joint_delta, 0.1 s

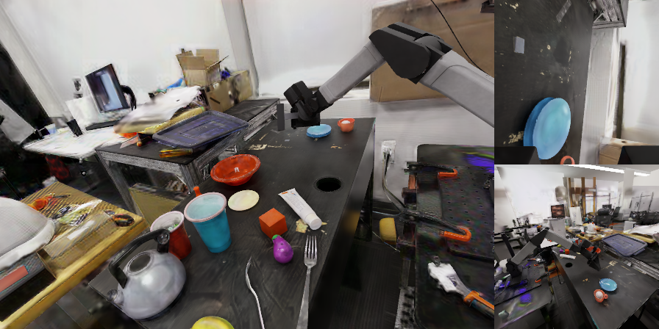R joints -18 144 108 1 40 -60, 528 -319 100, 39 -80 -45, 11 -44 89, 21. Camera 229 544 439, 55 -69 -47, -83 -51 -22

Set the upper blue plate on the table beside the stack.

R494541521498510491501
